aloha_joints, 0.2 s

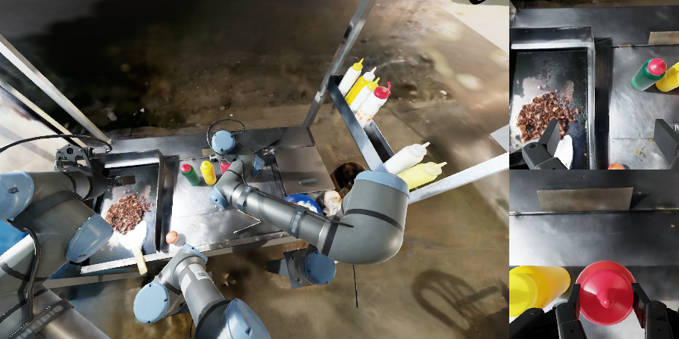R joints -40 -99 -102 -56 75 48, 529 11 221, 34 1 -94, 0 -100 -1, 50. L joints -45 -53 -111 -84 70 40, 374 365 420, 49 1 -87, -1 -100 -1, 88. Camera 67 3 982, 46 -15 -88, -17 -98 8
[-0.792, -0.920, -1.942, -1.460, 1.224, 0.707, 1.00, -0.696, -1.720, -1.779, -0.981, 1.309, 0.830, 0.57]

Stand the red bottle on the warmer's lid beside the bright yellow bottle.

[-0.792, -0.920, -1.942, -1.460, 1.224, 0.707, 1.00, -0.696, -1.720, -1.780, -0.979, 1.309, 0.830, 0.11]
